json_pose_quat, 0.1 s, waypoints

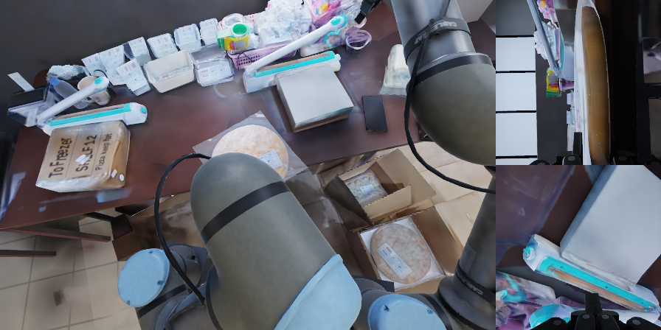R 811 -189 282, 3 35 -94, -82 54 18, 0. L 299 90 9, 98 21 -1, -2 0 -100, 20. Camera 82 0 759, 38 15 -92, 16 -98 -9
{"right": {"position": [0.811, -0.189, 0.282], "rotation": [0.096, -0.454, 0.872, 0.152], "gripper": 0.000}, "left": {"position": [0.299, 0.090, 0.009], "rotation": [0.546, -0.552, 0.450, -0.441], "gripper": 0.020}}

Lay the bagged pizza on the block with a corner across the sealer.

{"right": {"position": [0.834, -0.165, 0.280], "rotation": [0.109, -0.332, 0.920, 0.178]}, "left": {"position": [0.298, 0.091, 0.009], "rotation": [0.546, -0.551, 0.451, -0.441], "gripper": 0.000}}
